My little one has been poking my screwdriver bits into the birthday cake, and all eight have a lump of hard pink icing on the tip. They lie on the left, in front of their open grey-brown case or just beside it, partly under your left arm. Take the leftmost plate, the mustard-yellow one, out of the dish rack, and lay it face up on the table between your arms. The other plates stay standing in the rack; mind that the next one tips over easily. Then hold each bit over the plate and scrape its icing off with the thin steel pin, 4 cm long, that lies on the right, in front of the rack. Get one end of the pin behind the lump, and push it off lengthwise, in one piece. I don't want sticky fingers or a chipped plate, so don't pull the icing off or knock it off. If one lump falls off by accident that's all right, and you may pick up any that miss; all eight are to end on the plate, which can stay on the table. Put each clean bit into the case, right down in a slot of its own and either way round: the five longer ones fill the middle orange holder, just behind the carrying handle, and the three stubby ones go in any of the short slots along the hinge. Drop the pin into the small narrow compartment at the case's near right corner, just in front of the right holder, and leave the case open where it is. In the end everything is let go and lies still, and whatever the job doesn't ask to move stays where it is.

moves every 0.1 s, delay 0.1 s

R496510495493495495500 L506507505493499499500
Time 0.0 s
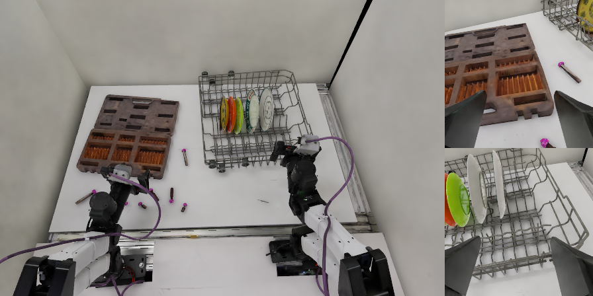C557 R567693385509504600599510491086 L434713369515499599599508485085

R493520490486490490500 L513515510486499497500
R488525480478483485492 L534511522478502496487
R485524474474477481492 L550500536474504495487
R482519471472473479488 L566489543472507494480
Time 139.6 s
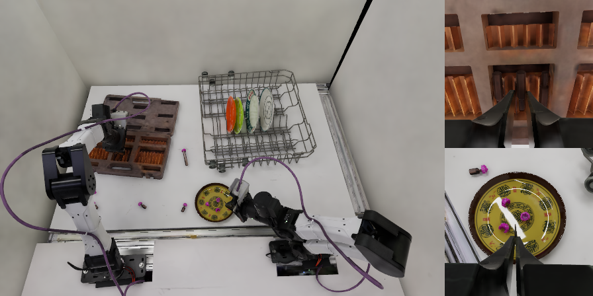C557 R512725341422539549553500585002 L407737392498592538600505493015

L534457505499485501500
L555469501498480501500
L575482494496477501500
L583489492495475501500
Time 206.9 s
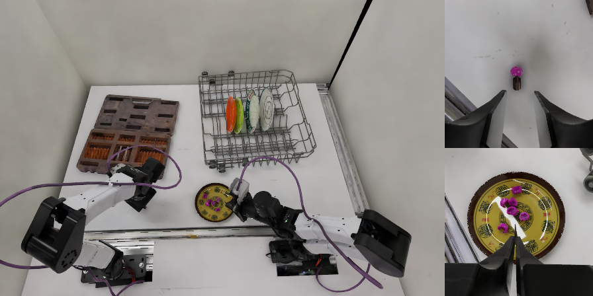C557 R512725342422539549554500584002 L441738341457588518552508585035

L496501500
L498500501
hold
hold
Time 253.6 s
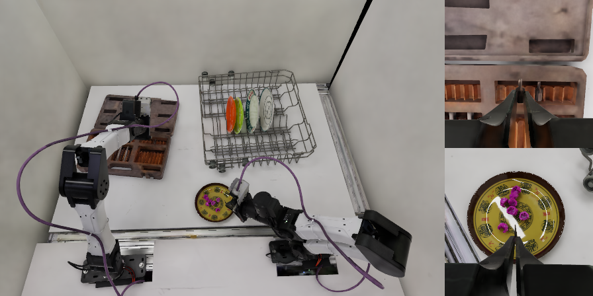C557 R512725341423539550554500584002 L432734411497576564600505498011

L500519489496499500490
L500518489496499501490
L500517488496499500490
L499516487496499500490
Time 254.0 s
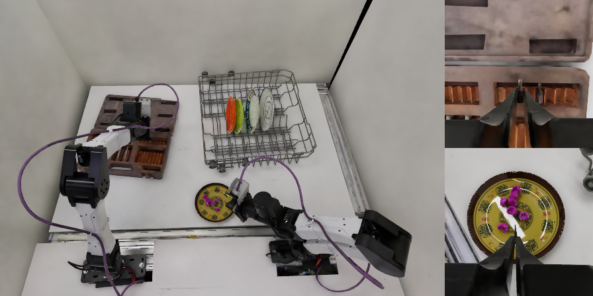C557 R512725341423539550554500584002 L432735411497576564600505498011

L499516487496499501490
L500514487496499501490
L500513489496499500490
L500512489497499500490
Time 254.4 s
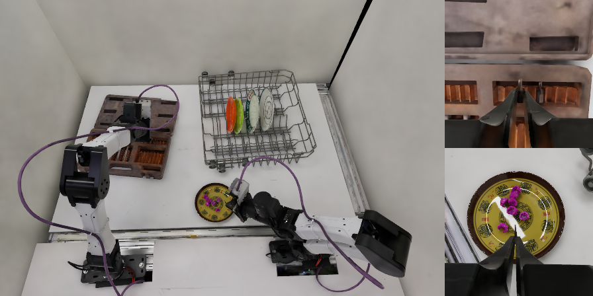C557 R512725341423539550554500584002 L432736410497577564600505498011

L500512489497499500490
L500512489496499501490
L500509491497499500490
L499504495
L498503496
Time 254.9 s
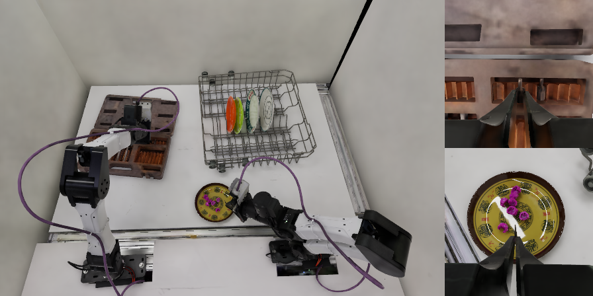C557 R512725341423539550554500584002 L431739408497578563600505498011

L499501498
hold
hold
L500499499499500500514
L500499499499500500505
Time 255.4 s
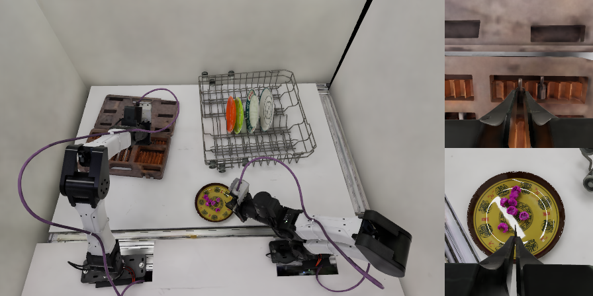C557 R512725341423539550554500584002 L431739408497578562600505498011

hold
L500499499499500500495
hold
hold
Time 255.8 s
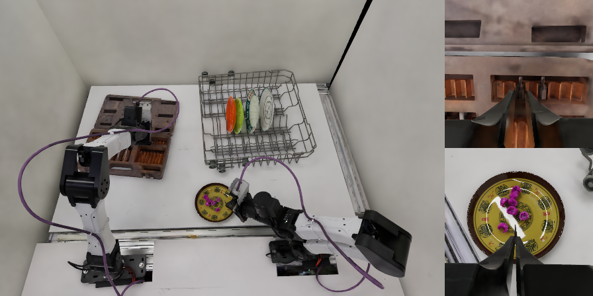C557 R512725341423539550554500584002 L431739408496578562600505499015

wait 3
L498492497498499500500
L496485495496497500500
L493473491496493500500
L489461488497490500500
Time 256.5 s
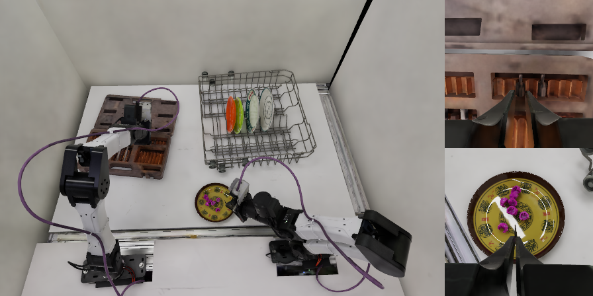C557 R512725341423539550554500584002 L431738406496581558600505500015

L476462468498481500500
L464462454501472500500
L453472435500466500500
L447487420496462500500
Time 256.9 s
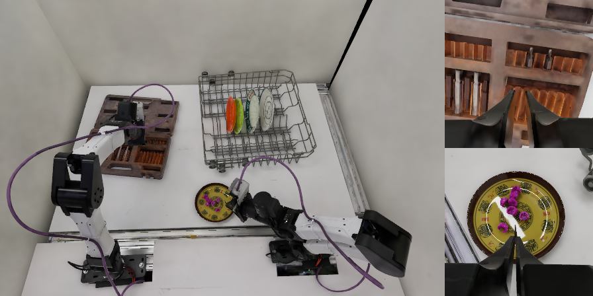C557 R512725341423539550554500584002 L426727393486583554598504519015

L448498416494462499500
L450502415493462499500
L452502418494463500500
L453500421495465500500
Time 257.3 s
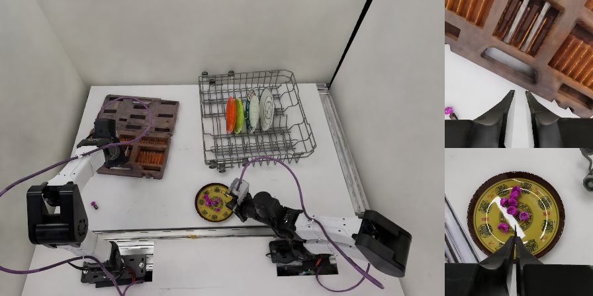C557 R512725341423539550554500584002 L413725367471587539585505553015

L457505434498472500504
L460512444500479500500
L469524459501488501513
L476531469501494502511
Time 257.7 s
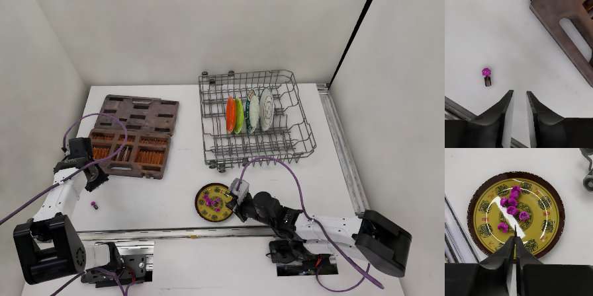C557 R512725341423539550554500584002 L401727348462589527567506574021

L484531481502500502513
L486528489503502503507
L489519495503502503506
L491513498503501503500
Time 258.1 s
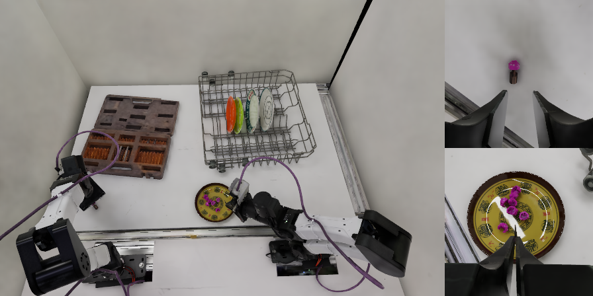C557 R512725341423539550554500584002 L398735340462590522564508577034

L493506502503502503500
L495503504503502503500
L496502504503502503500
L496503503503502502500
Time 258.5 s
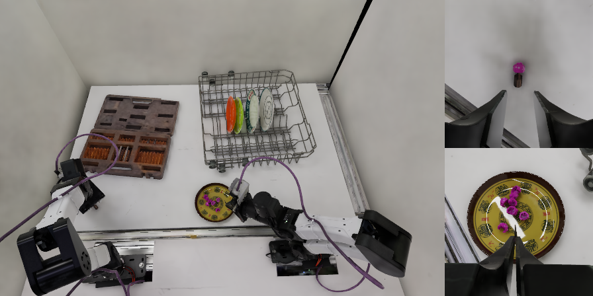C557 R512725341423539550554500584002 L397737339461589523563508577035

L496503503503502502500
L497503503502502502500
L497501503502502502500
L497500504
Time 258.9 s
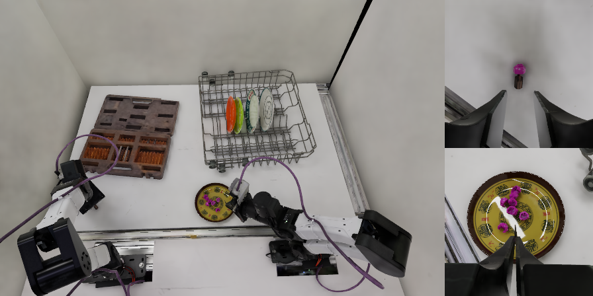C557 R512725341423539550554500584002 L397738339461589524564508576035

L498500502
hold
hold
hold
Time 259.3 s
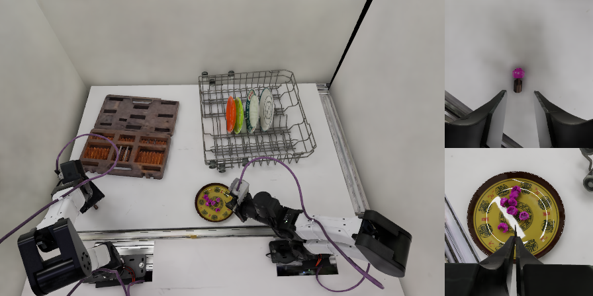C557 R512725341423539550554500584002 L396738340460588526565507576035

hold
L500506500500505500500
L499510501501509500500
L499511501501510500500
L499510502501506500500
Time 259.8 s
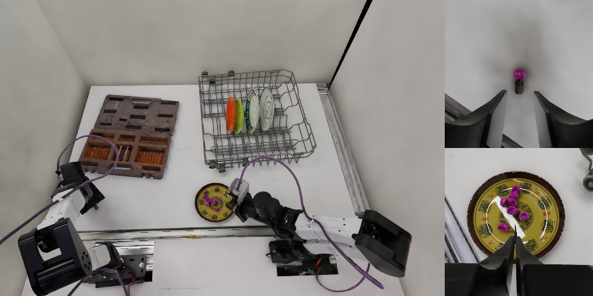C557 R512725341423539550554500584002 L396740339461588527568507573035

L499508504
L500508503500500500500
L500510501
L501510500
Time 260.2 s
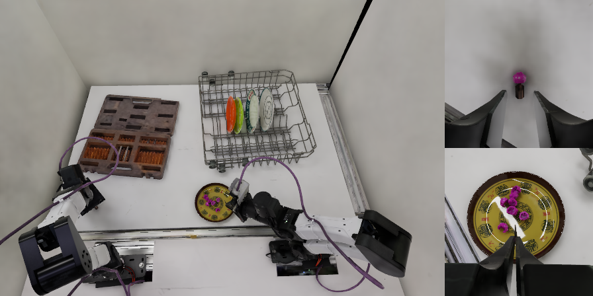C557 R512725341423539550554500584002 L395742339462588529570507571035

L501509499
L501508500
L501506500
L501504500
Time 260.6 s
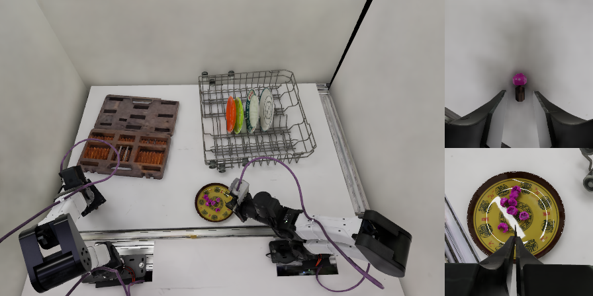C557 R512725341423539550554500584002 L395744339462588529570507571035

L501504500
L501503500
L501503500
L501503499
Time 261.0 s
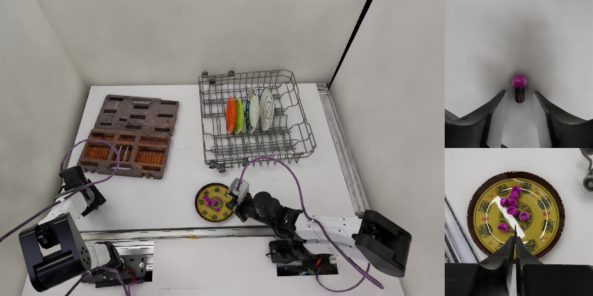C557 R512725341423539550554500584002 L395744339462588529570507571035

L501502499
hold
hold
L501500499499500499465
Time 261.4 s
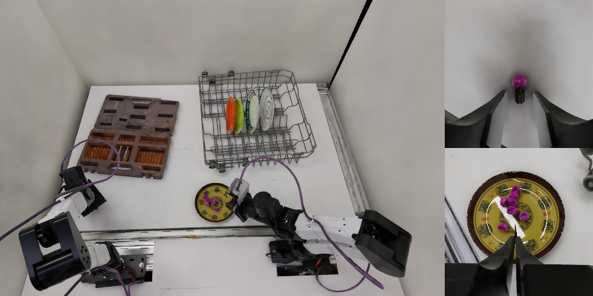C557 R512725341423539550554500584002 L395744339462588529570507571035

L501499499499500499465
L501500499499500499478
L501500499499500499491
L505492494496500498490
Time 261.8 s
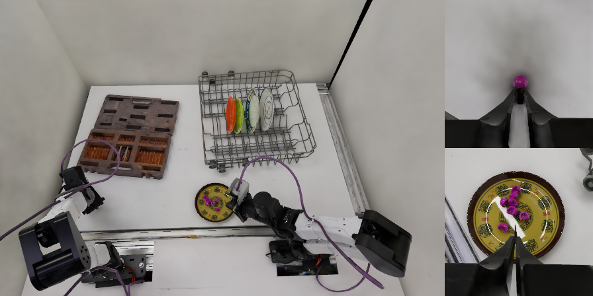C557 R512725341423539550554500584002 L396744339462588529570506571010

L508485489494501496490
L512466489494502495490
L512447493497502495490
L526442500502508494491
L542449500505513492490
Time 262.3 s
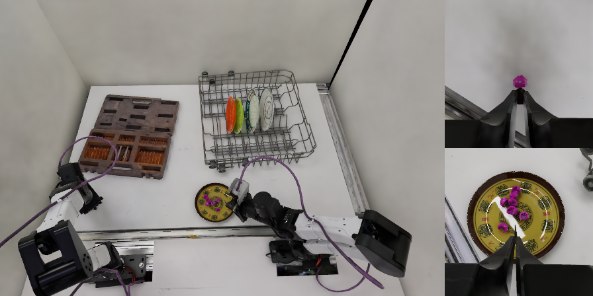C557 R512725341423539550554500584002 L398733338465589528571506570010

L567470493504521487490
L582482490503526485490
L589485495506529484491
L592488498508530484491
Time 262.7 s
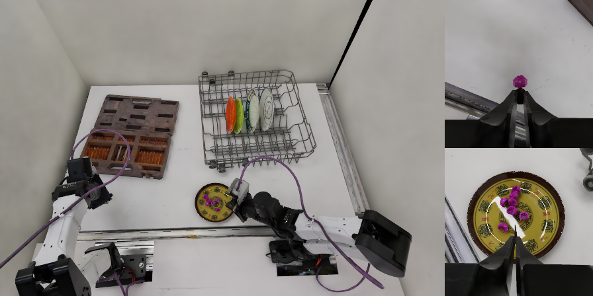C557 R512725341423539550554500584002 L419724338483589542587494548010

L592492496507530483490
L592494495506530483490
R497499498500498500499 L593489498508531482490
R494498495500497501499 L595483502510531481490
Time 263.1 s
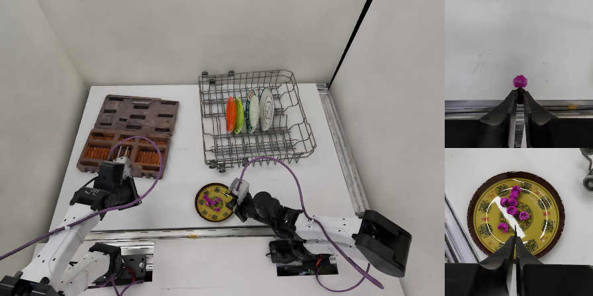C557 R512725341423539550554500584002 L446723335513587547597479514010

R490498491500495501499 L596481502511532481490
R486498487500493502499 L598482502511533481490
R483497484501491502499 L595482503511530481490
R481493484501490504499 L594480505512527480490
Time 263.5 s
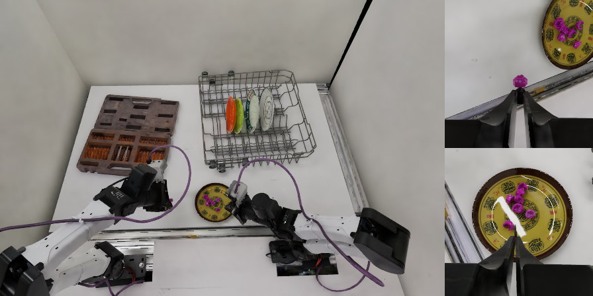C557 R511727338421541545550499587002 L471724331539583540592467479010

R480491485502491505499 L581487509511519484490
R479490485502491505499 L572492512511512486490
R483491493502494505499 L557499513509506489490
R487491503502499504499 L546503512508502491490
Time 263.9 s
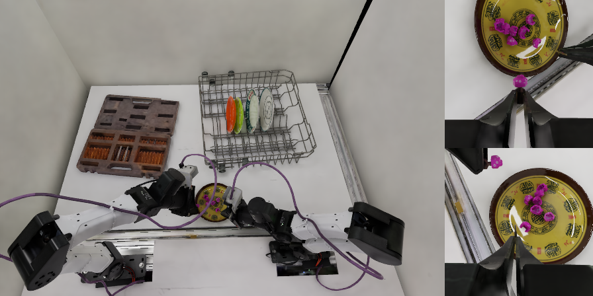C557 R507728334418542540543500590002 L487729329550580533585462464011

R490491508502501505499 L537499512507500492490
R490491508502501504499 L532498511507499493490
R491491507501501504499 L524495509505500494490
R493491505501500503499 L518493507505501496490
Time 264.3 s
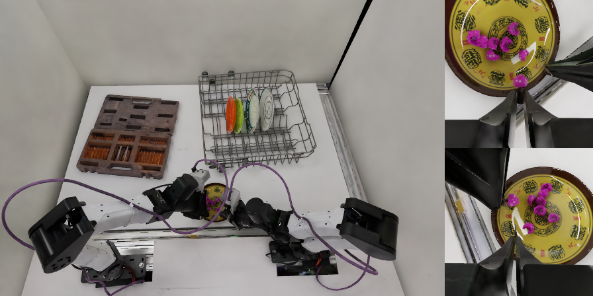C557 R507729334418543539543500590002 L496735328552579533583461461011

R492490504501500504499 L513489508504501496490
R492489503501500504499 L512487508505501496490
R492489503501499504499 L511487508505500496490
R492489503501499504499 L511486508505500495490
R492489503501499504499 L511486508504500495490
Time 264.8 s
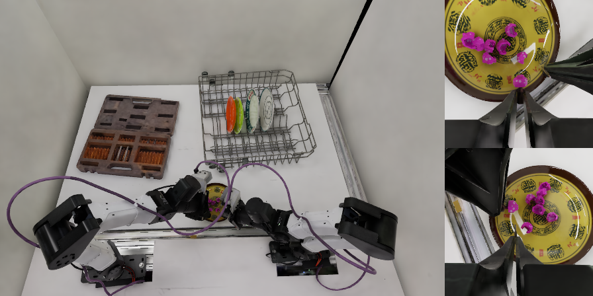C557 R507730334419543540544500590002 L497736328552579533583461461011

R492489502501499504499 L511487508504501496490
R492489502502499504499 L509488507504501496490
R492490502501500503499 L508489506503500497490
R494493502 L505493504502500498490
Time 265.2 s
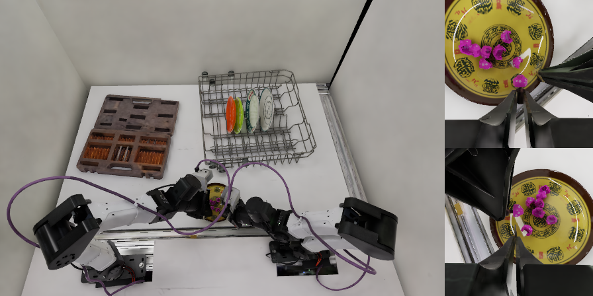C557 R506728335418540540543500590002 L499734330555576535582459460011

R497497501 L503496502
L501498501
R501503499
R501503499
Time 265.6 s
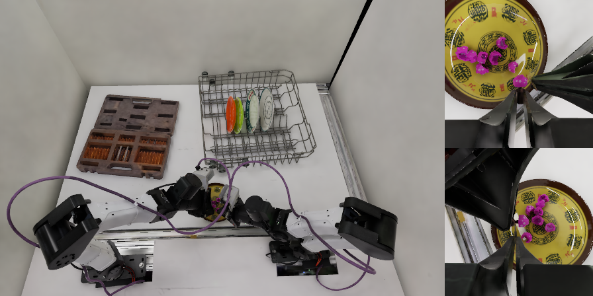C557 R505726335417539540543500590002 L500733331555575535582459460011

R502503499
R502502500
hold
R502501500
R501501499
hold
R501501500
R502501500
R502501500
R502501500
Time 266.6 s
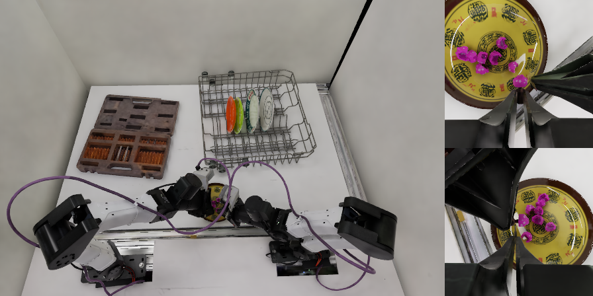C557 R505726335417539540543500590002 L500733331555575535582459460011

R501502500
R501503500
R501503500
R498502500501499500499
R495502500501499501499
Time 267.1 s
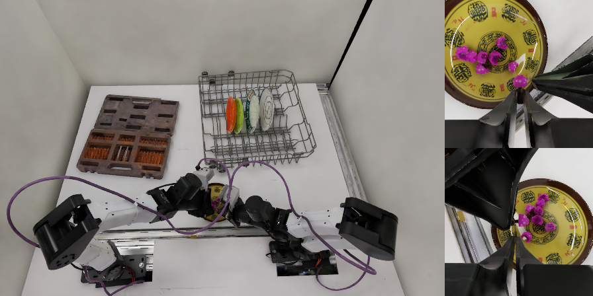C557 R505726335417539540543500590002 L500733331555575535582459460011

R494501502
R491498503502499503499
R490495504502499504499
R490495504502500504499
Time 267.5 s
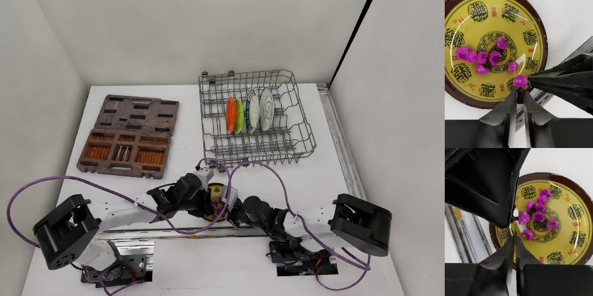C557 R504730335418542539543500590002 L500733331555575535582459460011

R491494504502500504499
R491492503502499504499
R492491503502499504499
R493492503502499503499
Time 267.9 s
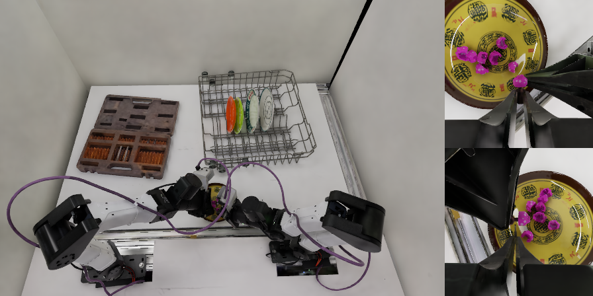C557 R504731336418542539543500590002 L500733331555575535582459460011

R493492502502499503499
R493492502502499503499
R493492502502499503499
R493492502502499503499
R493492502502499503499
R494492502502500503499
R495493502501500503499
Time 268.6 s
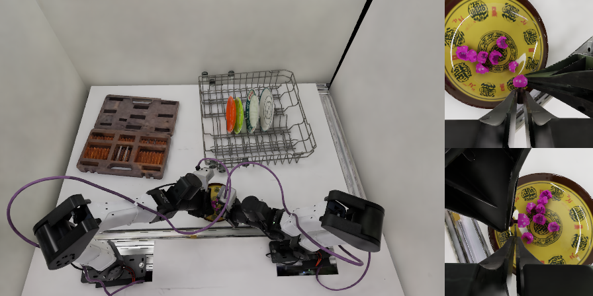C557 R503730336418541539543500590002 L500733331555576535582459460011

R497496501
R499498500
hold
hold
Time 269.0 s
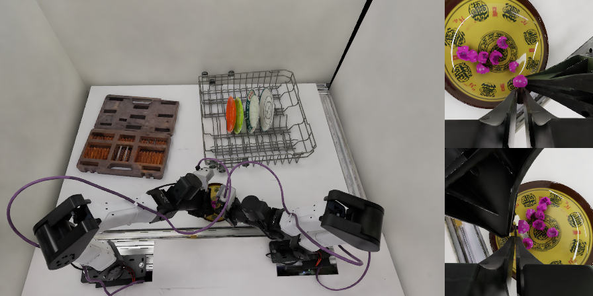C557 R502729336417539540543500590002 L500733331555576536582459460011

hold
R501500501
R501499502
R502499504500501499499
R502499504
R503500506500502499499
R505501507500503499499
R507501512500505499499
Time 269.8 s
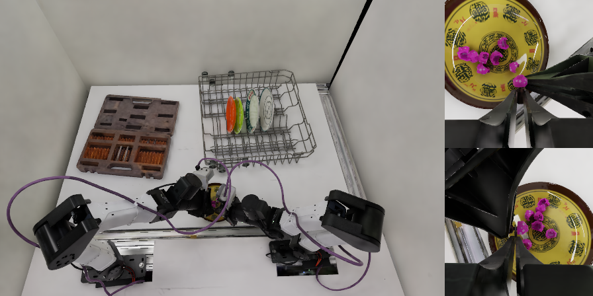C557 R502728337417539540543501590002 L500733331555575536582459460011

R509501516500507499499
R512501520501508499499
R514502522501510498499 L500501497
R516503525501512498499 L500502495
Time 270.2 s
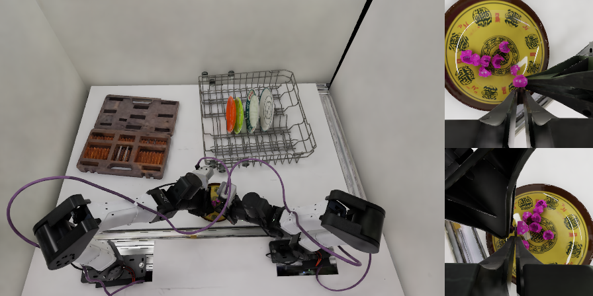C557 R502727339416538540544502590002 L500733333554574539583460460011

R518504527502514497499 L499502493497502500490
R518504525502513497499 L499503493497503500490
R519505526502514496499 L499503492497503500490
R520506527502515496499 L499504491497503501490
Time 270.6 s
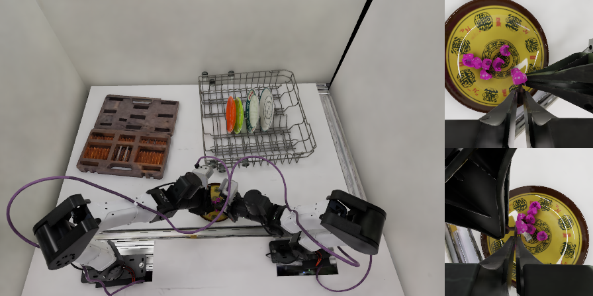C557 R504727342418537543547503588002 L500733332555575538582459460011

R516505518501510496499 L499501498
R511505509500506497499 L499500504
R510505509500505497499 L498500507503497500490
R510505508500505498499 L499500508503497500490
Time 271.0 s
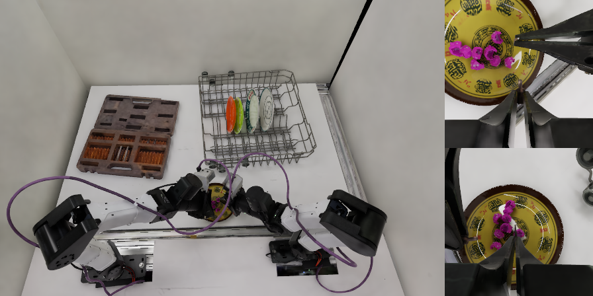C557 R507727347423538551556501583002 L500733329556576532581458459011

R511505509500505498499 L498500507503497500490
R510505508500505498499 L499500507503498500490
R508505505500503498499 L499500505
R506505503500502498499 L500500503
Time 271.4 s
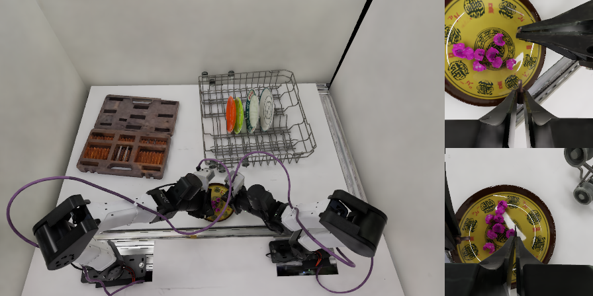C557 R509727350425538554558501581002 L500733330556576534581459459011

R506505502 L500501501
R505505501
R505505501
R505504500
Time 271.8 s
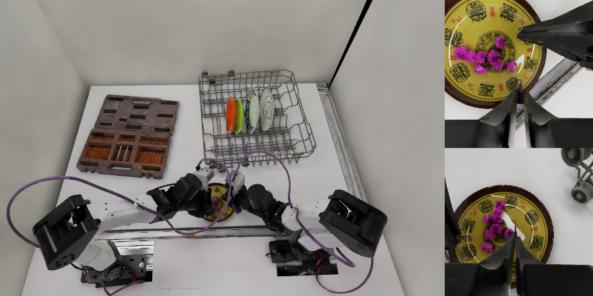C557 R509727350425538554559501581002 L500733330556575535581459459011

R504504500
R504504499
R503504499
R503504499
